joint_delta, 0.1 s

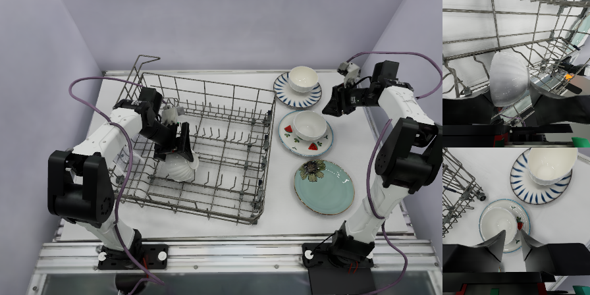R joints -17 114 93 -39 -43 -36, 469 -339 126, 53 55 -64, 58 -79 -20, 36. L joints -10 96 72 -56 30 -6, 277 165 118, 5 -53 -85, -13 -85 52, 65. Camera -111 44 856, 50 0 -87, -1 -100 0

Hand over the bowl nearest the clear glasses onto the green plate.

R500500500500500500499 L539510513478584546475
